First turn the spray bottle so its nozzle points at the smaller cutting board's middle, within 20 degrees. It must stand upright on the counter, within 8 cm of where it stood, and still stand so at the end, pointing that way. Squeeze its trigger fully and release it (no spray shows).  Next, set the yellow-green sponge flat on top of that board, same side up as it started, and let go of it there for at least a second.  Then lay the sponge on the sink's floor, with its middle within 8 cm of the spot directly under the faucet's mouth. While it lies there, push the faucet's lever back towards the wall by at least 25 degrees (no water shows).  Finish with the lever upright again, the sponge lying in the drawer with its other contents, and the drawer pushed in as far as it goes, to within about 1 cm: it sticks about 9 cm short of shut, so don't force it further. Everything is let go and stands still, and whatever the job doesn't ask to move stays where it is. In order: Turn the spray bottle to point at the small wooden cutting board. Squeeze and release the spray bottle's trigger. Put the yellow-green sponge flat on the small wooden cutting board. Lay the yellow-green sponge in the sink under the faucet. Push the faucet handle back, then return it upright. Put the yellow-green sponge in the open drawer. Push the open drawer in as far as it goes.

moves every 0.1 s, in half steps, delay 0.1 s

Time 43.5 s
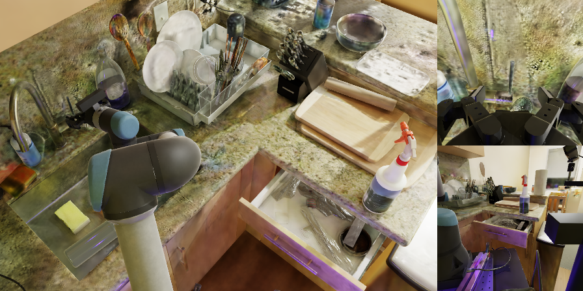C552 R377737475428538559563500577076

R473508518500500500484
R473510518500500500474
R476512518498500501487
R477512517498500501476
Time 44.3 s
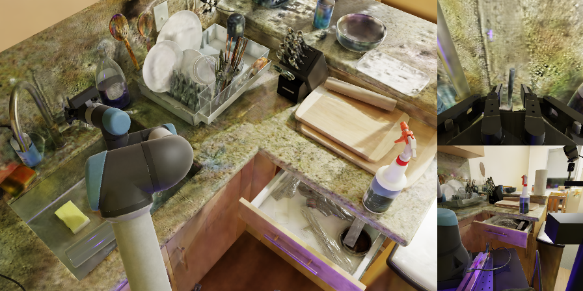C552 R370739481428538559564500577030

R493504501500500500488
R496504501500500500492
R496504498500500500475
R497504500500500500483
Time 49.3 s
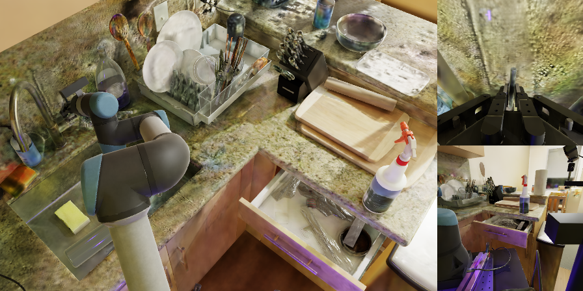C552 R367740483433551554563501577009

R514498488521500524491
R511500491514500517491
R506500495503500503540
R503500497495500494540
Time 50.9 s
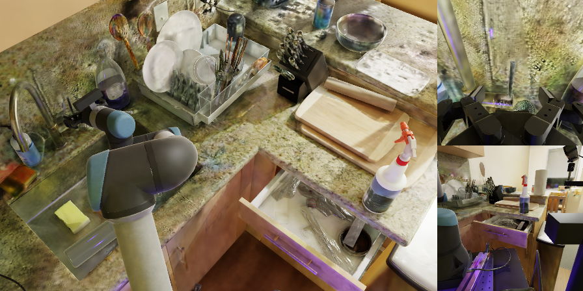C552 R375738477429538559563500577085

R514468485
R514468485
R508476488
R503484492
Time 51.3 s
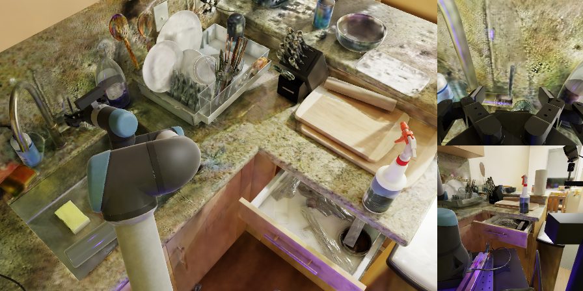C552 R377734474429538559563500577085

R500490497
R500490497
R500490497
R499492498
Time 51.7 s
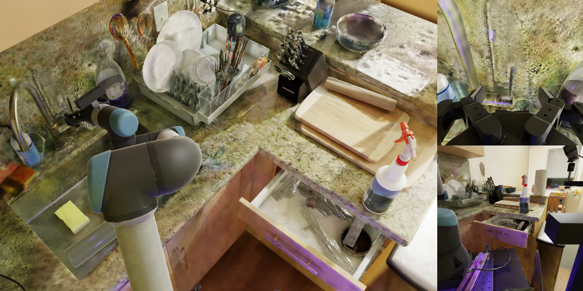C552 R378733474428538559563500577085

R499496498
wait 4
R490520488493500498500
R464576455480502489500
R436652402459504474500
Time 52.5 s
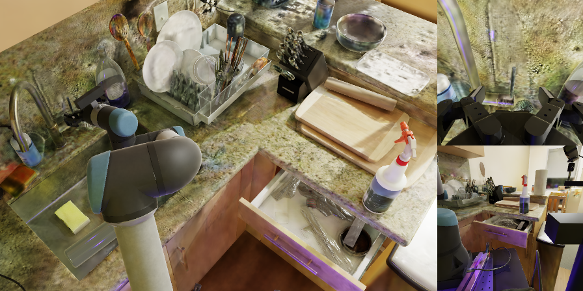C552 R377735472429540558563501577085

R422718342445506458500
R451658381461504467500
R467672351462502459500
R485690317458500449500
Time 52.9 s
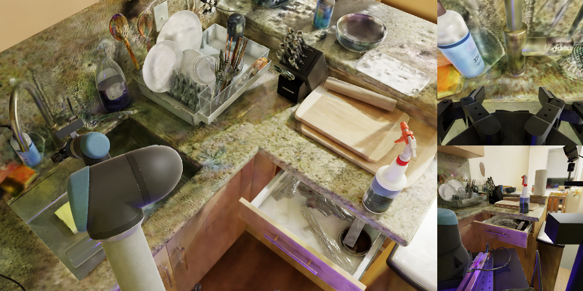C552 R366764451441567546567508574085

R488666336464498455500
R510636349473496457500
R523616361479496460500
R526614356478496459500
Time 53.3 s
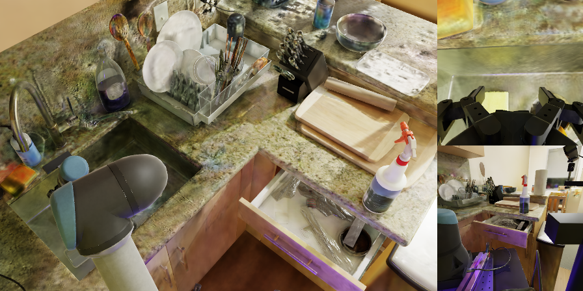C552 R365791422463588529567504574085

R516554433490498479500
R507520481498498494500
R502510496
R502510496
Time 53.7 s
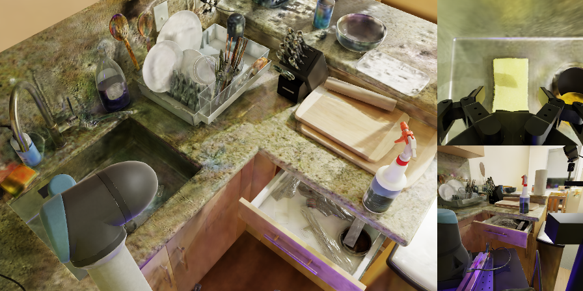C552 R368800410474594523567500575085

R502510496
R502510496
R502506499
R502504499
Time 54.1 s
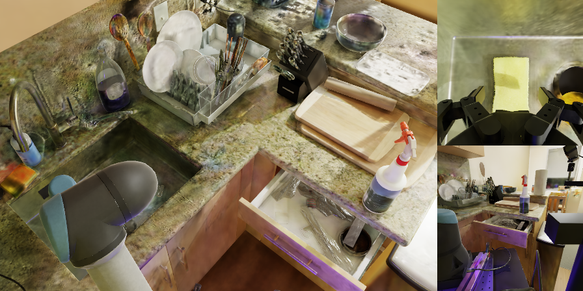C552 R368801409474594523566500575085

hold
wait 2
R498510501
R495518504
R494524505
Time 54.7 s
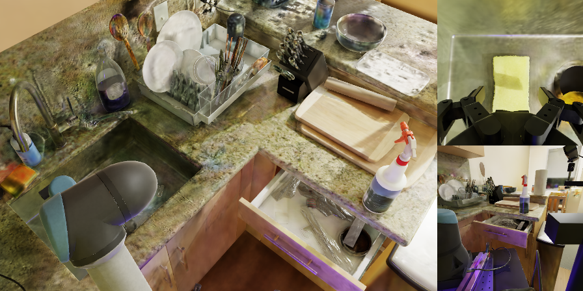C552 R368802409474594523566500575085

R492522507
R492522507
R492522507
R492518507
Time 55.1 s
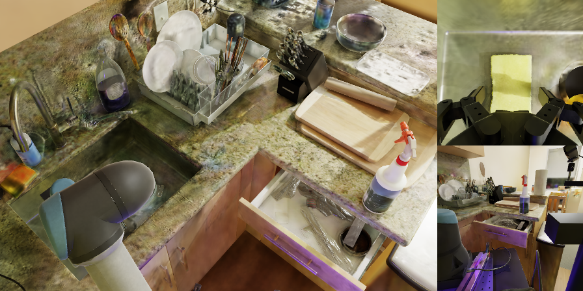C552 R367807410475594522566500575085

R492514507
R494506505
R494504505
R494498502500500500460
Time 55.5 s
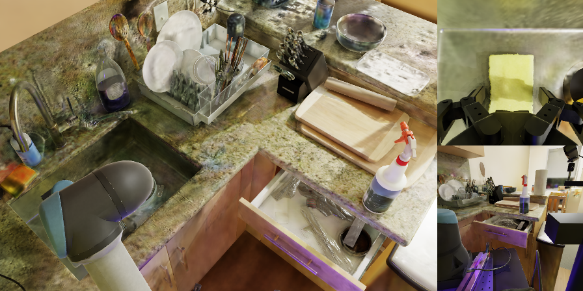C552 R367810410475594522566500575085

R494498502500500500460
R497492503500500500460
R497488503501500502460
R498490501500500500460
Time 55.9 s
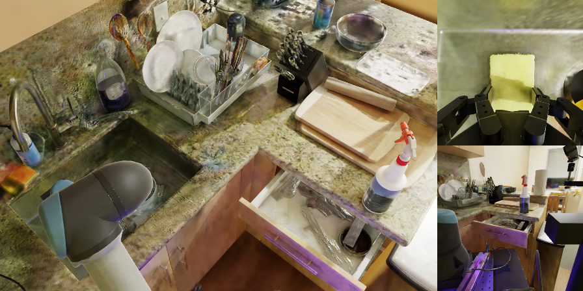C552 R366810411475594522566500575056

R500492503500500500460
R500492503500500500460
R498492501
R498482501
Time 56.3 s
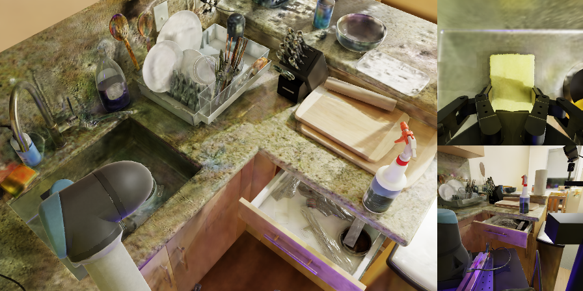C552 R366809411475594522566500575056

R498474501
R500466503
R501466502
R500466500
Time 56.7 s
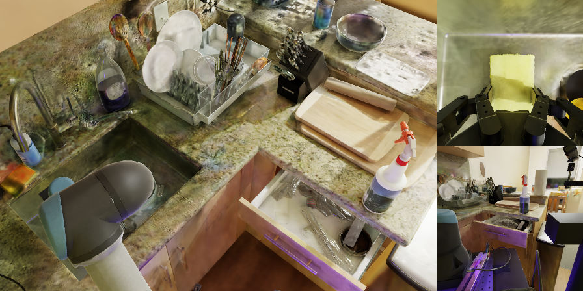C552 R366806411475594522566500575056

R500468500
R500468500
R501466502
R501476502
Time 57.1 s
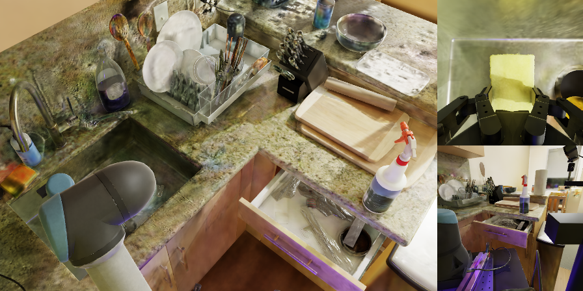C552 R366801411475594522566500575056

R500486500
R500494500
R502494499
R501494502
R501494502
R501496502
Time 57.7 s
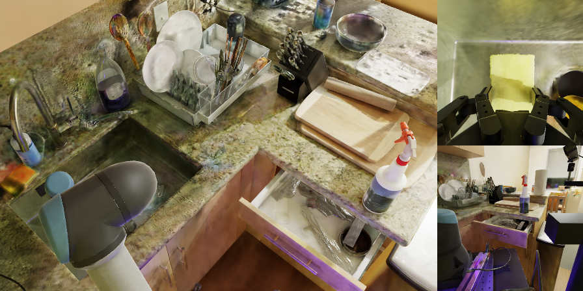C552 R366799411475594522566500575056

hold
hold
R511490509501502502490
R545468530501508502490
R595434555501514502490
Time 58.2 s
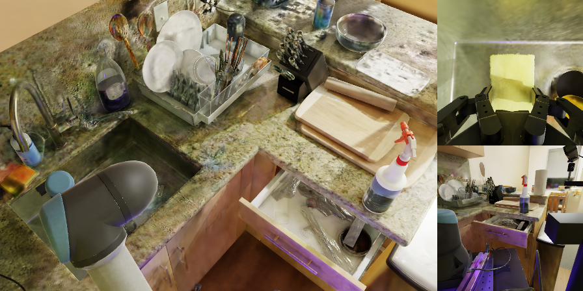C552 R367798412475594523567500574056

R649402575501522502490
R694380581503528503490
R727372571503534503490
R749372550504536505490
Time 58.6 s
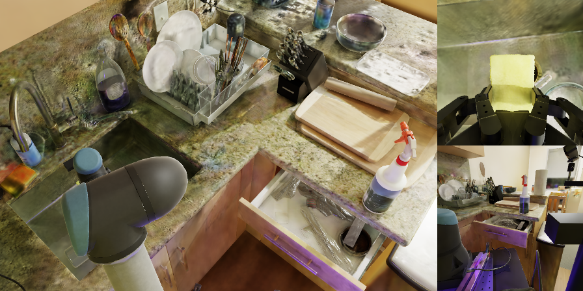C552 R395780425477593527577500564056

R758378521504540505490
R754390492505540503490
R738410467504540502490
R709430449504536502490
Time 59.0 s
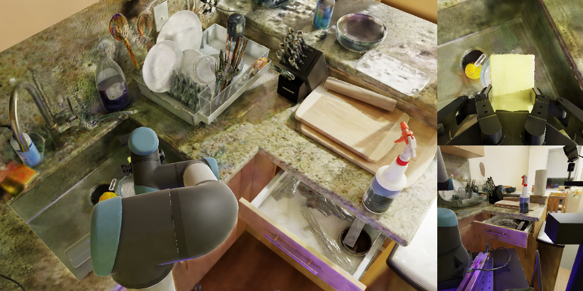C552 R441758428483592535590501543056

R675450439504532502490
R637466438503526500490
R597480448503520500490
R558492466500514500490
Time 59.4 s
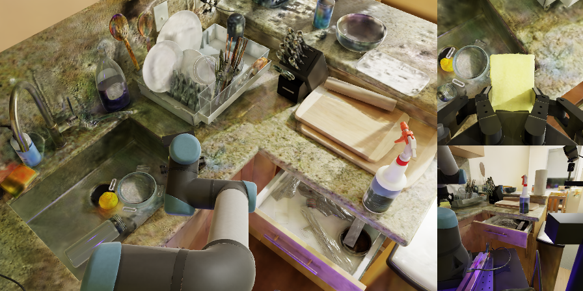C552 R472749417489591540597500525056

R524500485
R506502495
R500504497
R500504497
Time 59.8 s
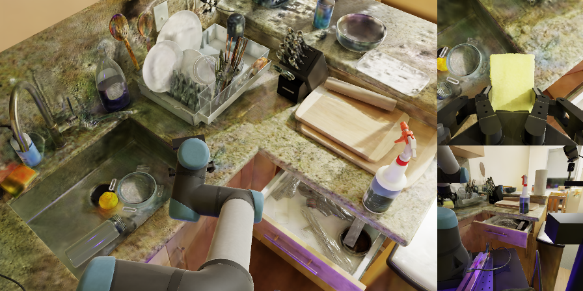C552 R477748414491591541598500520056

R500504497
R500504500
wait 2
R518506506500506500490
R568522521497522500490
R636546536496544501490
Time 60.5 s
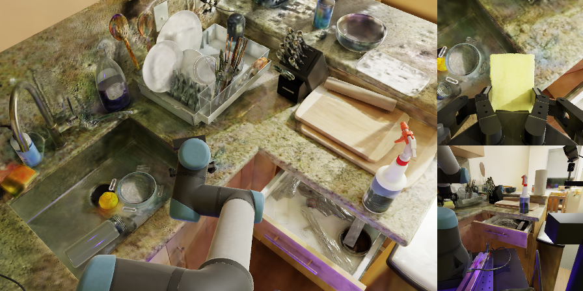C552 R479749415492591541598500518056

R701568538493564501490
R745584524493578501490
R767592497493584501490
R762594467493584501490
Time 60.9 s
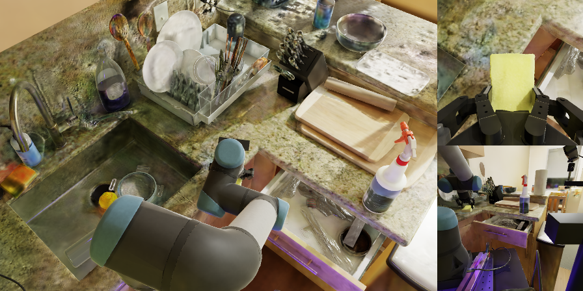C552 R515761420508593537598501478056

R734586444494576502490
R683572437494562502490
R615548453497540503490
R551522477498518501490
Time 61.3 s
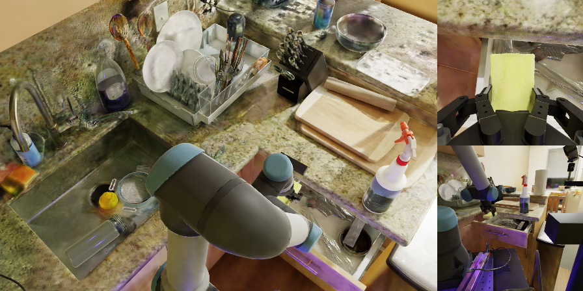C552 R554775411521594527578500438056

R513506494
hold
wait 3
R503510503
R505520506
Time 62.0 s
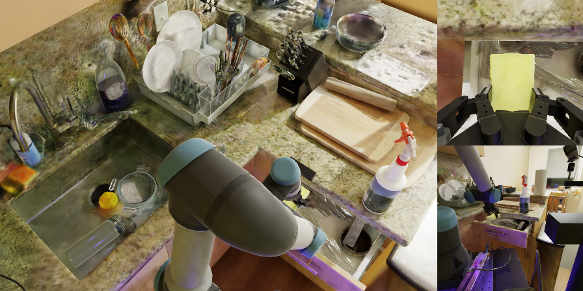C552 R558777409522594526575500434056

R507528508
R507528508
R507526508
R505526509
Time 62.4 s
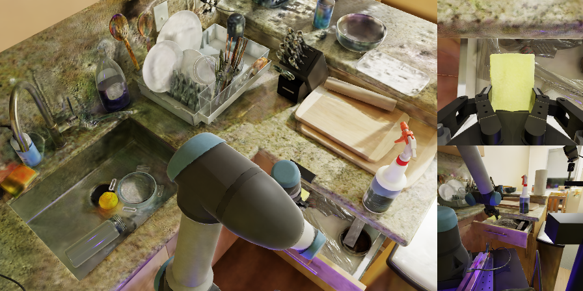C552 R559782410522594526575500434056

R505526509
R505528509
R505528506
R504528505
